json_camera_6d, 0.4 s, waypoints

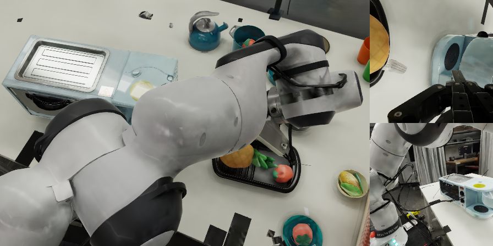R 81 -10 817, -76 18 63, -64 -42 -64, 0. Camera 874, 0 -48 -88
{"arm": {"position": [0.081, -0.010, 0.817], "rotation": [-0.151, 0.888, -0.434, -0.638, -0.423, -0.644], "gripper": 0.000}}

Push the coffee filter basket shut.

{"arm": {"position": [0.008, -0.026, 0.819], "rotation": [-0.199, 0.862, -0.467, -0.626, -0.478, -0.617], "gripper": 0.000}}
